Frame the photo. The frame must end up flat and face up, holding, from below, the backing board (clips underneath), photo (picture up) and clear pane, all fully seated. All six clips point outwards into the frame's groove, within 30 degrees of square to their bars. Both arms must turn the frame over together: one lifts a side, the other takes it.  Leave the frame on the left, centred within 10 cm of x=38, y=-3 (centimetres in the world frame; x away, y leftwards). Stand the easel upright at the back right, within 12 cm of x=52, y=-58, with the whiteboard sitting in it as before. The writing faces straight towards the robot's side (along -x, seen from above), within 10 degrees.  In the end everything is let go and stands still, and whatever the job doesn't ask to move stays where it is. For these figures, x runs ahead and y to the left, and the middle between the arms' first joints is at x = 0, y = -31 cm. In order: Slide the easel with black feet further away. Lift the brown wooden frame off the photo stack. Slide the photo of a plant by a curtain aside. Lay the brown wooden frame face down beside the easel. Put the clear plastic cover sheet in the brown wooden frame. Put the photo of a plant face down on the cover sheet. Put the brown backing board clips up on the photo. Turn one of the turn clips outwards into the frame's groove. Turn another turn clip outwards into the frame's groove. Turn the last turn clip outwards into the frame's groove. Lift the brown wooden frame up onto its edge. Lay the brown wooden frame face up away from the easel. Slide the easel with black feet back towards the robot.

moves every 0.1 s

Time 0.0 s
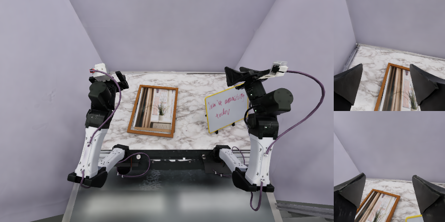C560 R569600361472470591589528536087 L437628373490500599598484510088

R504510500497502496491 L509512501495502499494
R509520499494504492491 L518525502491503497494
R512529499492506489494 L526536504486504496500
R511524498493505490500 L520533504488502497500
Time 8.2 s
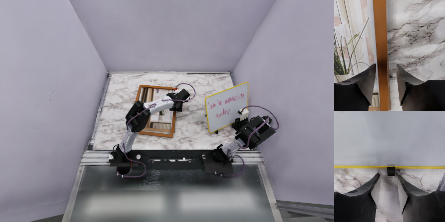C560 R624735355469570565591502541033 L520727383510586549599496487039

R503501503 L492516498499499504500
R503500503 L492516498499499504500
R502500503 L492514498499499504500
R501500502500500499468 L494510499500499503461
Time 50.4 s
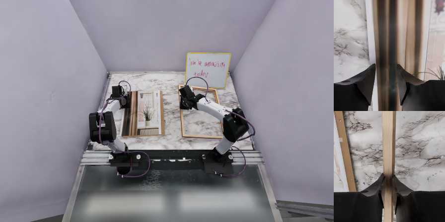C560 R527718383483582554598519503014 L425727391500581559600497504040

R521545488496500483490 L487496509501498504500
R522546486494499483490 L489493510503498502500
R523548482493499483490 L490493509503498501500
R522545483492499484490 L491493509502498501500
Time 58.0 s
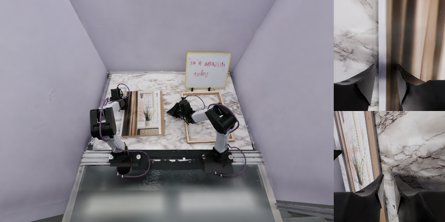C560 R503736383441554560564577494020 L419734393495579561600500507040

R483473526518500516500 L499510504
R490480520515500511500 L499510503
R493486518514500508500 L499512502499501499500
R495488516512501506500 L499511502
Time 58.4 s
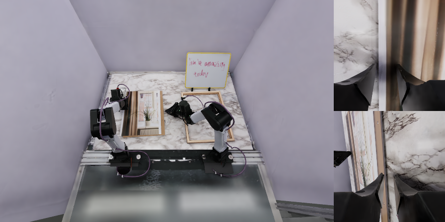C560 R501736386436546562557582498020 L419735394495579562600500507040

R497491514511501504500 L499511502
R499494513509501503500 L499511501
R500497512509501502500 L499511501
R501498511508501501500 L499510501
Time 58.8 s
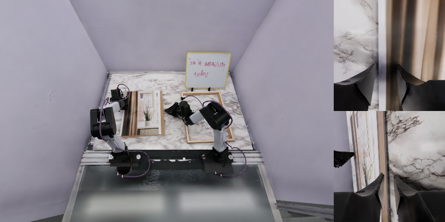C560 R500736386435542563555584500020 L419735394495578562600500507040

R502501510507501500500 L499510501
R503504509506501499500 L499510500
R504506508506501498500 L499510498
R504506508506501498500 L500510496496501500500
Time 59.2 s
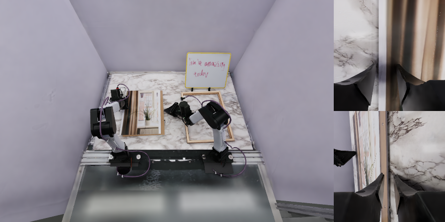C560 R499736387434540564553585501019 L419735395496577564600499507040

R505506507505501497500 L500510495496501500500
R506506507505501497500 L500510494496501500500
R506506506504501496500 L499510494496501501500
R506506506504501496500 L499510494495500501500
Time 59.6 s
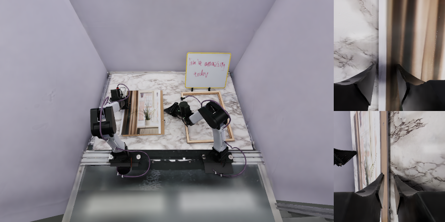C560 R499736387434539564552585502019 L419735396497577564600499506040

R506506506504501496500 L499510493495500501500
R506506506504501496500 L500510493495500500500
R506506506503502496500 L500510493495500500500
R506506505502502496500 L500510493495500500500
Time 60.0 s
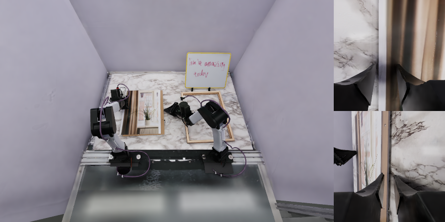C560 R498736388433538564553585505019 L419735396497577564600499506040

R506506504501502497500 L500510493495500500500
R506506503500502497500 L500510493495500500500
R506506503499503497500 L500510493495500500500
R505505502499502498500 L500510493495500500500
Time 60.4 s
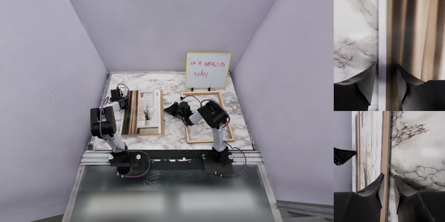C560 R499736388434537565553584507019 L419735396497577564600499506040

R505505502498502498500 L500510493495500500500
R505505502499503498500 L500510493495500500500
R505505502498503498500 L500510493495500500500
R505505502498503498500 L500510493495500500500
R505505502498503498500 L500510493495500500500
R505504502499503498500 L500510493495500500500
R505504502499502498500 L500510493495500500500
R505504502499502498500 L500510493495500500500
R504504502499502498500 L500510493495500500500
R504504502499502499500 L500510493495500500500
R504504502499502499500 L500510493495500500500
R504504502499502499500 L500510493495500500500
R504504502499502499500 L500510493495500500500
R504504501498502499500 L500510493495500500500
R503504501 L500510493495500500500
R503504501498502499500 L500510493495500500500
R503504501 L500510493495500500500
R503504501 L500510493495500500500
R501504501498503498500 L500510493495500500500
R499503501498504498500 L500510493495500500500
R496502502498504498500 L500510493495500500500
R493501502498504498500 L500510493495500500500
R490499501498503499500 L500510493495500500500
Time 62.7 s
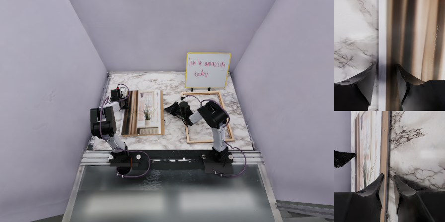C560 R499736390436537567555584506019 L419735396497577564600499506040

R486497499498502500500 L500510493495500500500
R485493498498501503500 L500510493495500500500
R483489497499500505500 L500510493495500500500
R484482496499498512500 L500510493495500500500
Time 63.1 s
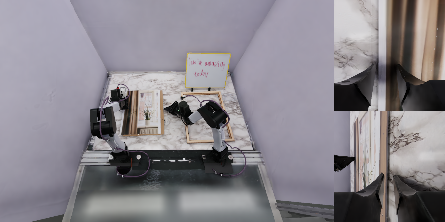C560 R499736391438538569556583504019 L419735396497577564600499506040

R484475496499498518500 L500510493495500500500
R485471494498497524500 L500510493495500500500
R485467492499496528500 L500510493495500500500
R484466491500494526500 L500510493495500500500
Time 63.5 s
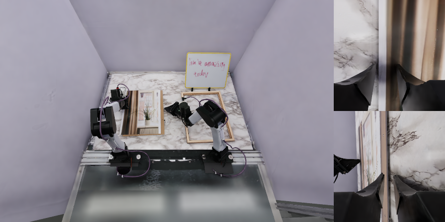C560 R500736391437533570547588500019 L419735396497577564600499506040

R485465492501494526500 L501510493495500500500
R485464492501494527500 L502510493495500500500
R482465492502493525500 L503510493495500500500
R479468491503493521500 L503510493495500500500
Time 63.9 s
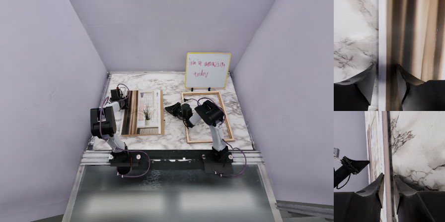C560 R500735391434526571534594497019 L419735396497577564600499506040

R475471490503492517500 L504510493495500500500
R475474489503491515500 L504510493495500500500
R477475490503492513500 L504510493495500500500
R478476490503491512500 L504510493495500500500
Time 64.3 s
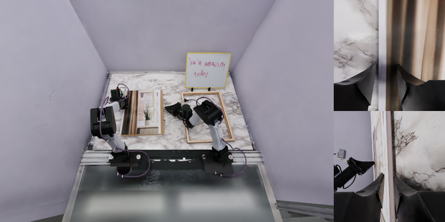C560 R500734392434522572529596497019 L419735396497577564600499506040

R478477489503491510500 L504510493495500500500
R478478489503491509500 L504510493495500500500
R478478489503491509481 L504510493495500500500
R479478489503491509481 L504510493495500500500
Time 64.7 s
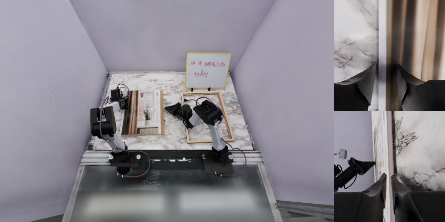C560 R500734392434521572528596497006 L419735396497577564600499506040

R479478489503491509489 L504510493495500500500
R479478489503491509500 L504510493495500500500
R478478489503491509500 L504510493495500500500
R479478489503491509500 L504510493495500500500
R479478489502491509500 L504510493495500500500
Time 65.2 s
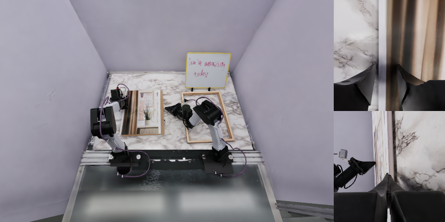C560 R500734392434521572528596497000 L419735396497577564600499506040

R479478489502491509500 L504510493495500500500
R479478489502491509500 L504510493495500500500
R479478489502491509500 L504510493495500500500
R480478490503492508500 L504510493495500500500
R482479491503493507500 L504510493495500500500
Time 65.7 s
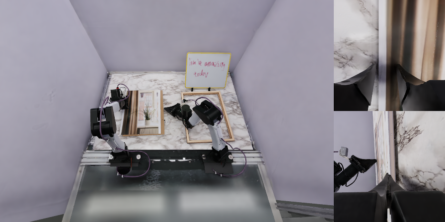C560 R497734390430521569526597497000 L419735396497577564600499506040

R486479495504495506500 L504510493495500500500
R493480501504498506500 L504510493495500500500
R498480507505500505500 L504510493495500500500
R501482508505502504500 L504510493495500500500
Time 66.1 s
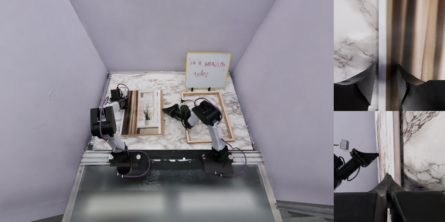C560 R494732388427520565524597497000 L419735396497577564600499506040

R502484507505502503500 L504510493495500500500
R502486506505502503500 L504510493495500500500
R502487505504502502500 L504510493495500500500
R501490504503501502500 L504510493495500500500
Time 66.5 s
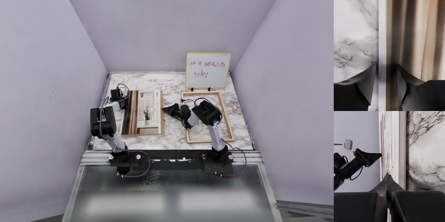C560 R494730388426517565522598500000 L419735396497577564600499506040

R501493503 L504510493495500500500
R501494502 L504510493495500500500
R501495502 L504510493495500500500
R501496502 L504510493495500500500
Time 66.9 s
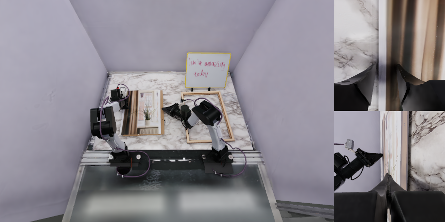C560 R493730388426515566521598500000 L419735396497577564600499506040

R501496502 L504510493495500500500
R501497502 L504510493495500500500
R501498502 L504510493495500500500
L504510493495500500500
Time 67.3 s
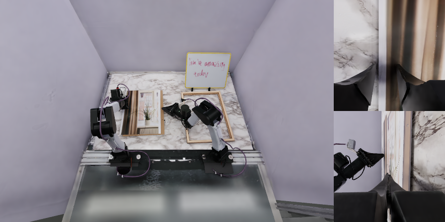C560 R493729388426515566520598501000 L419735396497577564600499506040

L504510493495500500500
L504510493495500500500
L504510493495500500500
L504510493495500500500
R505505500500500492514 L504510493495500500500
R510509500500500484507 L504510493495500500500
R516513500500500476508 L504510493495500500500
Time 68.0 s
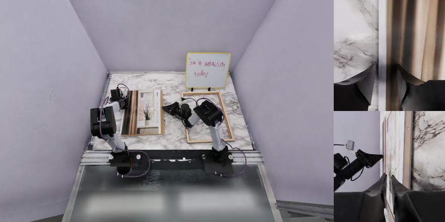C560 R495727390427517567525597503008 L419735396497577564600499506040

R520519498500501471500 L504510493495500500500
R518527496499501472506 L504510493495500500500
R516535495497500473505 L504510493495500500500
R511540493496499478508 L504510493495500500500
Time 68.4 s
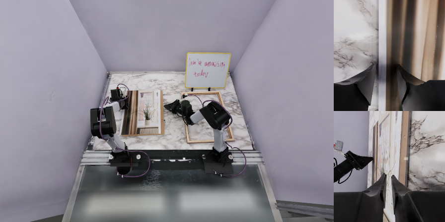C560 R498727391433529569544590505012 L419735396497577564600499506040

R507539493496499482505 L504510493495500500500
R504531494497499488508 L504510493495500500500
R501526495497499491505 L504510493495500500500
R501524495497499492500 L504510493495500500500
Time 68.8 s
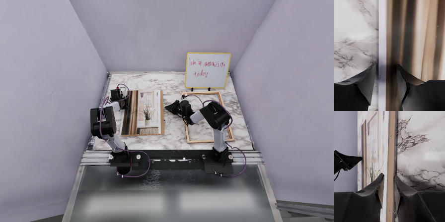C560 R500731391436534569551586505020 L419735396497577564600499506040

R501523495496499493500 L504510493495500500500
R498523494496499494500 L504510493495500500500
R495522493496499494500 L504510493495500500500
R492521493496499495500 L504510493495500500500
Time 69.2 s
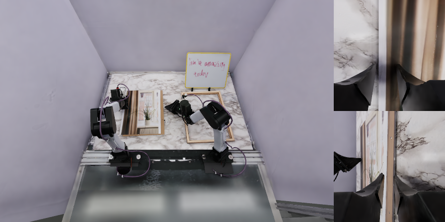C560 R500731392437535570552585504020 L419735396497577564600499506040

R490522492496498495500 L504510493495500500500
R488523490496498495500 L504510493495500500500
R488524489495497495500 L504510493495500500500
R490526488495498495500 L504510493495500500500
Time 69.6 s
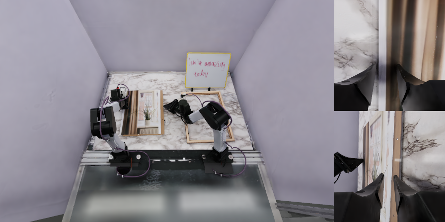C560 R497729392437533570552585506020 L419735396497577564600499506040

R494528489494498494500 L504510493495500500500
R497529489494498494500 L504510493495500500500
R498529490494498494500 L504510493495500500500
R498528490494498495500 L504510493495500500500
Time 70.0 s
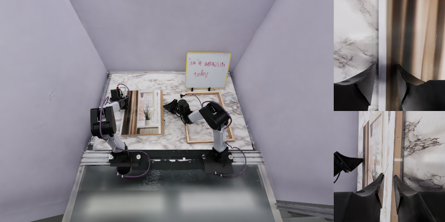C560 R497730392437534570552585506020 L419735396497577564600499506040

R497528490494498495500 L504510493495500500500
R498525490495498495500 L504510493495500500500
R498516493497499497500 L504510493495500500500
R499507496 L504510492495500500500
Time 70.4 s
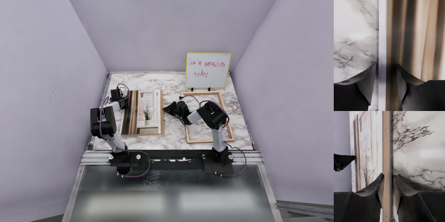C560 R496736390438539568555583503020 L419735396497576564600499506040

R499502498 L504510492495500500500
L504510492495500500500
L504510492495500500500
L504510492495500500500
L504510492495500500500
R499501500 L504510492495500500500
R496501500 L504510492495500500500
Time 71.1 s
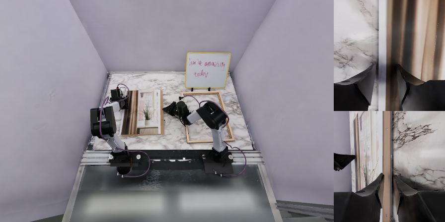C560 R496736389438539568555583503020 L419735396497576564600499506040

R495498500500499501500 L504510492495500500500
R495496500500499502500 L504510492495500500500
R497493500499499505500 L504510492495500500500
R498490500499499508500 L504510492495500500500
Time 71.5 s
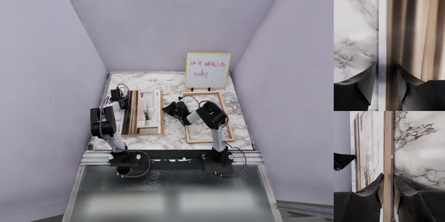C560 R495736389437539568555583503020 L419735396497576564600499506040

R500489500499499509500 L504510492495500500500
R501489500499500510500 L504510492495500500500
R502489499499500509500 L504510492495500500500
R500489498499499509500 L504510492495500500500
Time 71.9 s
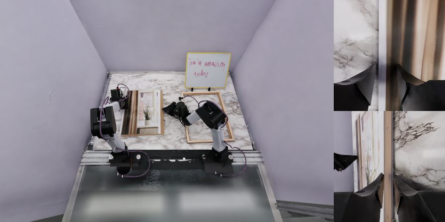C560 R495736389437537568553585502020 L419735396496576564600499506040

R500489498500498508500 L504510492495500500500
R500489498500498507500 L504510492495500500500
R499489498500498507500 L504510492495500500500
R499490499500498506500 L504510492495500500500
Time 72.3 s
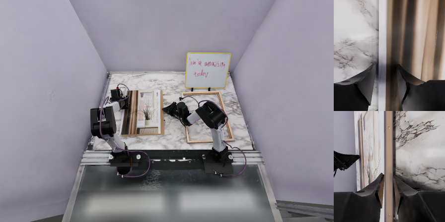C560 R495735389435536567550587502020 L419735396496576564600499506040

R499491499500499504500 L504510492495500500500
R499493500 L504510492495500500500
R499494500 L505510492495500500500
R499495500 L505510492495500500500
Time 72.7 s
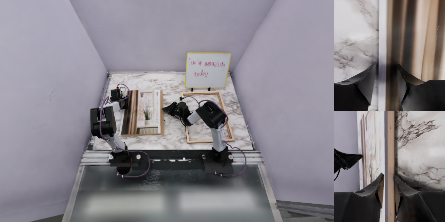C560 R495734389434534567547588501020 L419735396496576565600499506040

R499495500 L504510492495500500500
R499495500 L504510492495500500500
R499495501 L504510492495500500500
R500496501 L505510492495500500500
R500496501 L505510492495500500500
R500496501 L504510491495500500500
R500496501 L505510492495500500500
R500496501 L505510492495500500500
R500497501 L505510491495500500500
L505510491495500500500
L505510491494500500500
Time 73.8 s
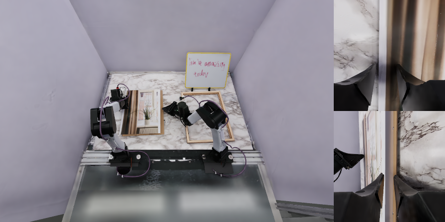C560 R495733389434534567547588502020 L419734397496576565600500507040

L505510491494500499500
L505510491495500499500
L505510491495500499500
R500495500500500507500 L505510491494500499500
R499489500500500515500 L505510491494500499500
R498484500500500522500 L505510491494500499500
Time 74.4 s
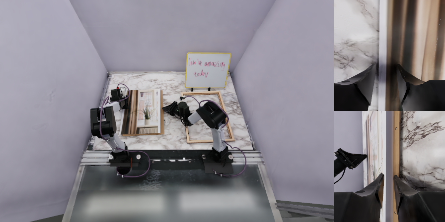C560 R495731389432529567541591502020 L419734397496576565600500507040

R498484500499500525500 L505510491494500499500
R495494500499499520500 L505511490494500499500
R494504498498499513500 L505511490494500499500
R492509497498499508500 L505511490494500499500
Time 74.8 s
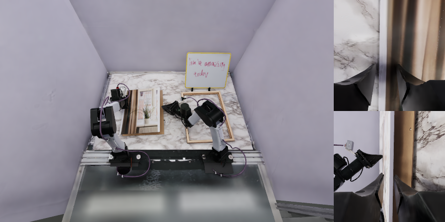C560 R494726389428517567525597502020 L419734397496576565600500507040

R493510498498499505500 L505511490494500499500
R496510500499500503500 L505511490494500499500
R496510500 L505511490494500499500
R496510500 L505511490494500499500
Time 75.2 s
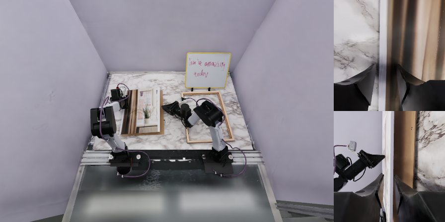C560 R494726389428515567521598502020 L419734397496576565600500507040

R496511500 L505512490494500499500
R496511500499500500480 L505511490494500499500
R496510500499500500480 L505511489494500499500
R497505500499500500488 L505511489494500499500
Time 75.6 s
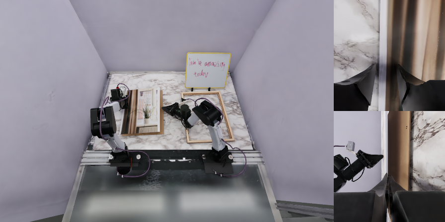C560 R494728389428515567521598501002 L419734397495576565600500507040

R497501501 L505512489494500499500
R497502500 L506512489494501499500
R498503500 L506512489494501499500
R498504499 L506512488494501498500
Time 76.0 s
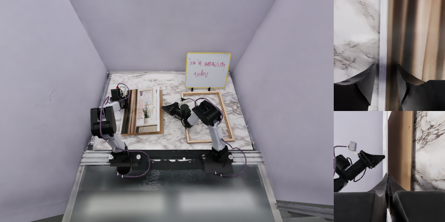C560 R493727390427514567519598501002 L419734397494575566600501507040

R499505498 L506512488493501498500
R499505498 L506512488493501498500
R499505498 L506512488493501498500
R499505498 L506512488493501498500
R499505498 L507512488493501498500
R500505498 L507512488493501498500
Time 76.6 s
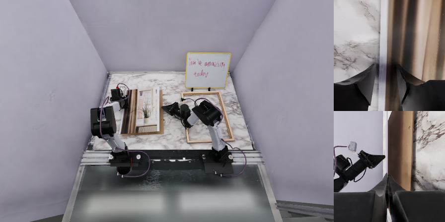C560 R493727390428513568519598501002 L418734397494575566600502508040

R500505498 L507512487493501498500
R500505499 L507512487493501498500
R500505499 L507512487493501498500
R501505499 L507512487493501497500
R501505499 L508512487493501497500
R501504498 L508512487493501497500
R501505498 L509512489493501497490
R501504498 L509511490493502496490
R501504499 L509510491493501496483
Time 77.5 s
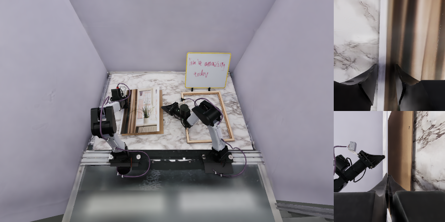C560 R493727390428514568520598501002 L418734398493575565600502508032

R501504499 L509509493493502495487
R501504499 L510508495493502495480
R501504499 L514506496494504493487
R501503499 L515505498495504492480
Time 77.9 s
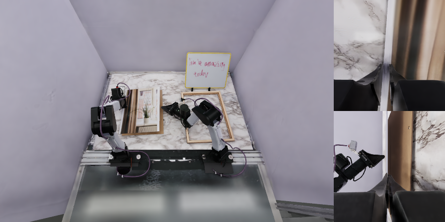C560 R493728390428514568520598501002 L417735398490577563599504511011

R501503499 L517504499496504492487
R501503499 L517503498497505492492
R501503499 L517502498498505492492
R501502499 L517501498498504492492
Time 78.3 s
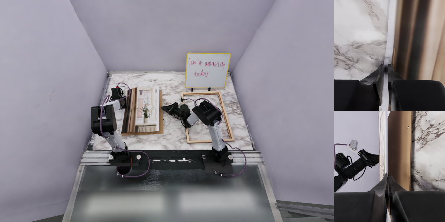C560 R493728390428514568520598501002 L417735398490578562599504511009

R501502499 L517500498498504492492
R501502499 L517500498498504492492
L517500498498505492492
L516500498499505492492
